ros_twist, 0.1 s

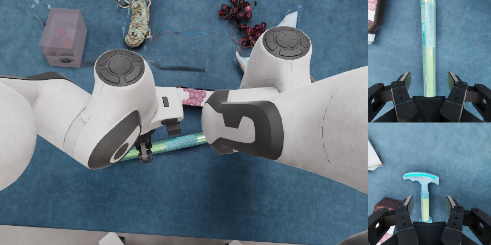R 407 -184 86, 0 0 -100, -96 -27 0, 52. L 348 53 85, 0 0 -100, -96 -26 0, 60. Camera 101 -56 843, 37 3 -93, 7 -100 0

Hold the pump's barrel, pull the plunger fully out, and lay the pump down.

right_twist: {linear: {x: 0.017, y: 0.007, z: -0.015}, angular: {x: 0.00, y: 0.00, z: 0.00}}
right_gripper: {position: 0.052}
left_twist: {linear: {x: 0.004, y: -0.022, z: -0.023}, angular: {x: 0.00, y: 0.00, z: 0.00}}
left_gripper: {position: 0.060}
